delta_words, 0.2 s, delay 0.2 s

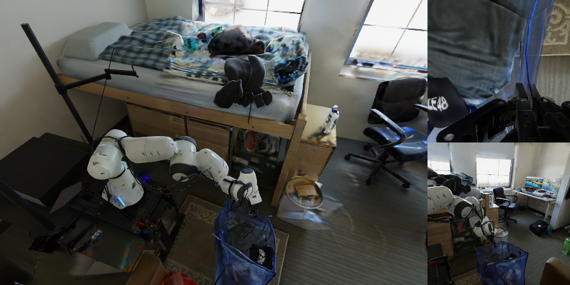R 259 1236 650, 22 93 -28, 55 12 83, 9. Camera 1799, 0 69 73, 100 0 0

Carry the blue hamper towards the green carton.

R right 29 up 29 away 78 tipaway 1 ccw 5 tipright 2 close 9
